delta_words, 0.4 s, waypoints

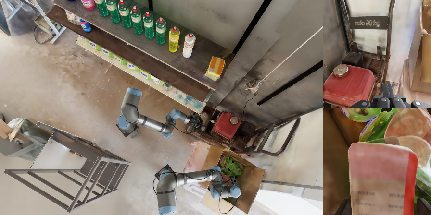R 476 1896 -132, -9 99 13, 56 16 -82, 88. L 359 1798 325, 85 47 -25, -28 -1 -96, 0. Camera 2099, 0 96 26, 100 0 0

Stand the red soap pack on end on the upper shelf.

R left 4 down 7 away 6 tipnear 3 tipright 2 L right 0 tipaway 0
